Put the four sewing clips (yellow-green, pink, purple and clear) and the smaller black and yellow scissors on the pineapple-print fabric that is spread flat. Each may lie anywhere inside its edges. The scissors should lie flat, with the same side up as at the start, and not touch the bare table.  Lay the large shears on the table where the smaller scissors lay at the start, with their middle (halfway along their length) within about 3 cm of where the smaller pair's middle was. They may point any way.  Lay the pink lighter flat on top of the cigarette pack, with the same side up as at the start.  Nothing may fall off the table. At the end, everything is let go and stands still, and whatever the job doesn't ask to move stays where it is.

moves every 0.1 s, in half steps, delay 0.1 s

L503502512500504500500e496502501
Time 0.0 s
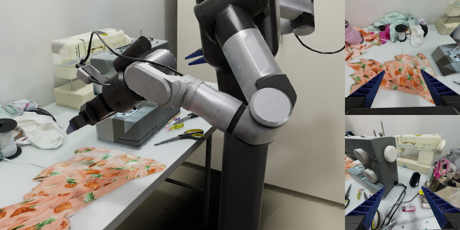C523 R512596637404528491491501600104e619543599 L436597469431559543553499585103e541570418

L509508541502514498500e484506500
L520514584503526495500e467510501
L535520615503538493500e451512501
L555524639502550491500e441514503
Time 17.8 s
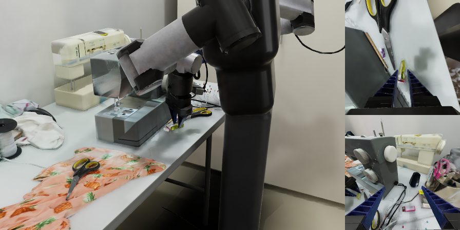C523 R512596637404528491491501600104e619543599 L501641565500596529560523423028e474563489

L504508499500502500481
L502504502502500500481
L504502499500500500490e497494503
L503502497500500500492e497492505
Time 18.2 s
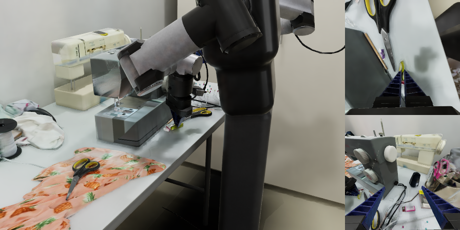C523 R512596637404528491491501600104e619543599 L501642565500596529559524423009e474563489

L503502497500502500492
L503502497500502500492
L502470479503504495492
L499438459506506490492
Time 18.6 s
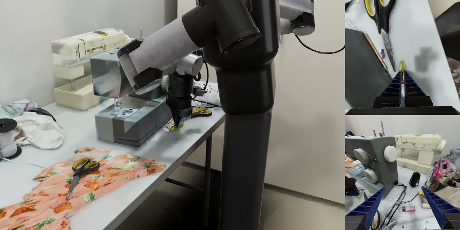C523 R512596637404528491491501600104e619543599 L502641564501596530559524423009e473562487

L492424446514510489492
L495428438517514486492
L495434429515512484492
L497434431515512484492
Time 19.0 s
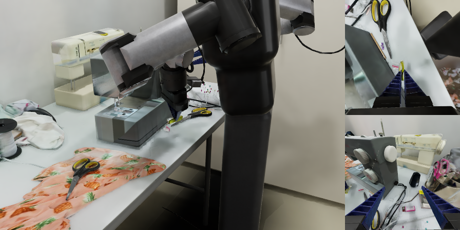C523 R512596637404528491491501600104e619543599 L500628551511592537555525420009e465555470

L500460461510508490492
L502486491
L505496503
L502496502
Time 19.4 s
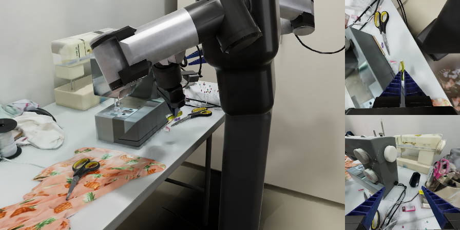C523 R512596637404528491491501600104e619543599 L499622544518590541553526419009e463550457

L503496503
L503496503
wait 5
L490506490498500502492e499496494
L462522459491498506492e497480476
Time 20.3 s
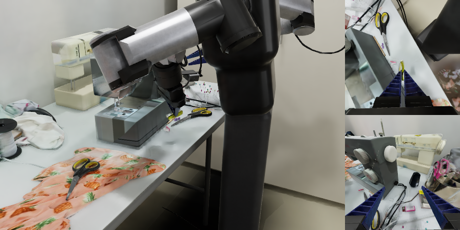C523 R512596637404528491491501600104e619543599 L499622544518589541553526419008e463549456

L422540417482498512492e494456454
L389548379475494516492e496436435
L366544347471490517492e504422423
L359532326469486517492e514414415
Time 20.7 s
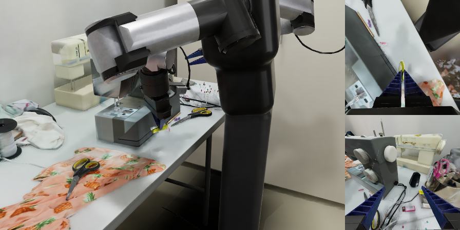C523 R512596637404528491491501600104e619543599 L483629526510595529553520417008e463540446

L361516314471480517492e528412414
L377500314477478515492e539416416
L397488322480478513492e548424422
L423482347486478509492e549438436
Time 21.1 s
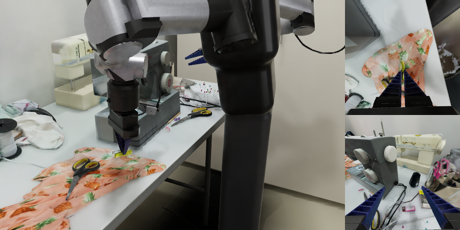C523 R512596637404528491491501600104e619543599 L457631489497599512561511422008e468523430

L446482383492482508492e543456452
L470488427495488505492e528474471
L487494470497494503492e512490489
L496498493
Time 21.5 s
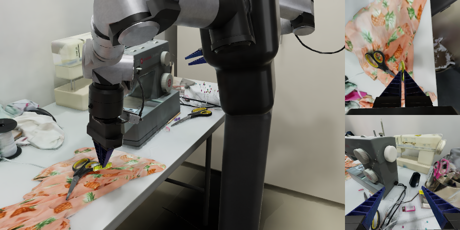C523 R512596637404528491491501600104e619543599 L448628469492599506569510428008e476515421

L497500497
hold
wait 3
L497518497496500499492
L495536497494502499492
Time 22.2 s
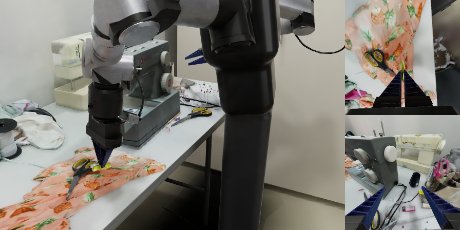C523 R512596637404528491491501600104e619543599 L447628468491600505569510428008e475515421

L497542497494500499492
L499540496495500497492
L500528498
L500516498e501522496
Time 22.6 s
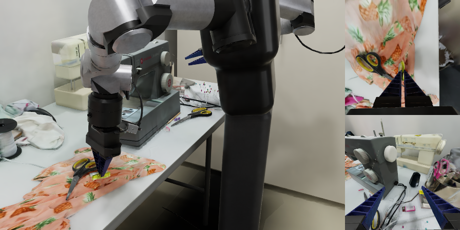C523 R512596637404528491491501600104e619543599 L446636468492600502568506427008e472520425

L500506498498498500514e505516493
L500502500500498502512
L500500500500500500509
hold
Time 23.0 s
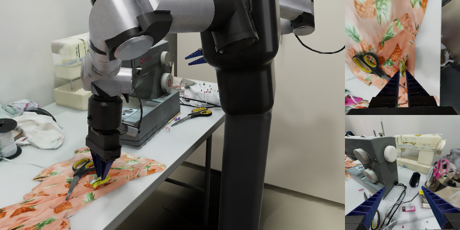C523 R512596637404528491491501600104e619543599 L446637468492600501569506427019e472522424

hold
hold
L498484500
L498468500
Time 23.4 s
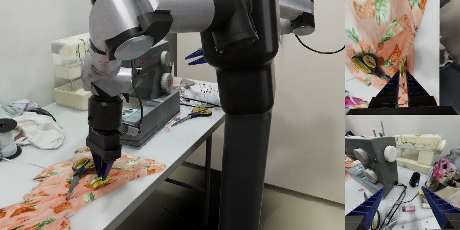C523 R512596637404528491491501600104e619543599 L447637468493600501569505428019e472522425

L529448520492496510508
L562438538482490518508
L582436556478492519500
L577434553478492519500
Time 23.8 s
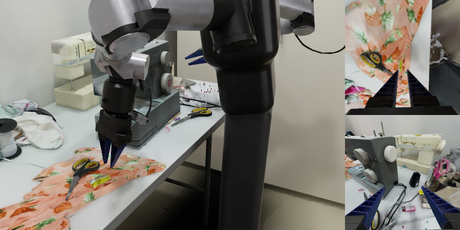C523 R512596637404528491491501600104e619543599 L454626471484598489574505433026e470520427

L547460535488500511500
L515488513
hold
hold
